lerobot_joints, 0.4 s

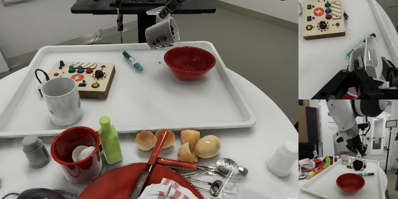R joints -15 31 36 -123 -54 109 -20, 460 46 194, -14 -63 -77, -98 20 2, 26. Camera 1119 11 426, -76 -1 -65, -1 100 0
{"j1.pos": -14.6, "j2.pos": 31.4, "j3.pos": 35.7, "j4.pos": -123.3, "j5.pos": -54.4, "j6.pos": 109.2, "j7.pos": -19.5, "grip.pos": 32}

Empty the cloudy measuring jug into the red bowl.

{"j1.pos": -0.9, "j2.pos": 43.7, "j3.pos": 30.8, "j4.pos": -107.8, "j5.pos": -56.2, "j6.pos": 91.5, "j7.pos": -15.3, "grip.pos": 0}
